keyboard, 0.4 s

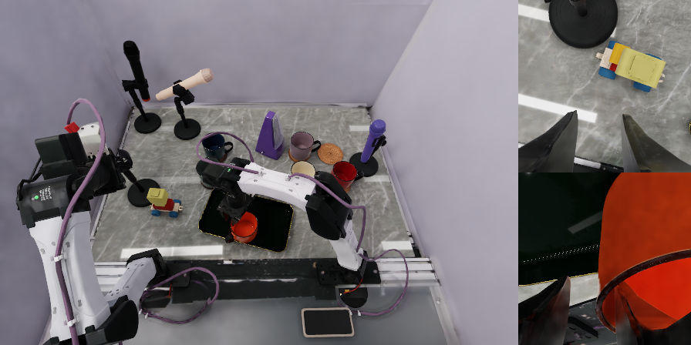R -72 777 287, -1 100 0, 84 1 -55, 30. L -357 558 308, -18 72 67, 96 -1 27, 30. Camera 858, 2 86 51, 100 -2 0

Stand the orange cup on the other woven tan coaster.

R> d1 r1
